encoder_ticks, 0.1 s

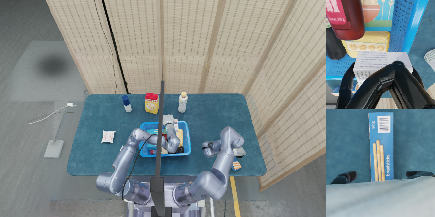R joints 62 -77 -1 -96 48 82 -20, 307 -467 77, 24 9 -97, 33 -94 0, 86, tips -17 77 134, -25 148 142, -29 79 91, -40 82 72, -55 80 61. L joints -103 -106 -38 -69 -28 85 66, 469 -44 152, 8 -37 -93, 99 12 4, 84, tips 19 78 133, 33 149 139, 32 78 86, 43 81 68, 57 78 58. Camera -175 -21 1325, 56 3 -83, 3 -100 -1
2755,1174,2032,954,2598,2985,1826,86,-17,77,134,-25,148,142,-29,79,91,-40,82,72,-55,80,61,881,837,1618,1269,1727,3018,2800,84,19,78,133,33,149,139,32,78,86,43,81,68,57,78,58

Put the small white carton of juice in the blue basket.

2755,1174,2032,954,2598,2985,1826,84,-17,77,135,-25,149,142,-29,79,91,-40,82,72,-55,80,61,837,786,1604,1360,1715,2982,2819,39,19,78,133,33,149,139,32,78,86,43,81,68,57,78,58
